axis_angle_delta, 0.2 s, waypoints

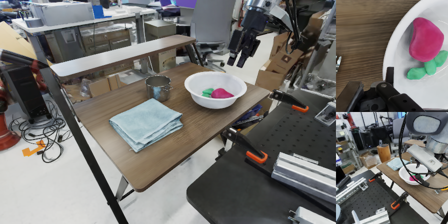R 504 -99 124, 5 38 -93, -1 93 38, 66. Camera 181 468 372, 63 -51 -59, -64 -77 -2

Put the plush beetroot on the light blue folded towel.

position: -0.1 3.0 0.2; rotation: -0.87 0.03 0.50 12.6; gripper: 7.1
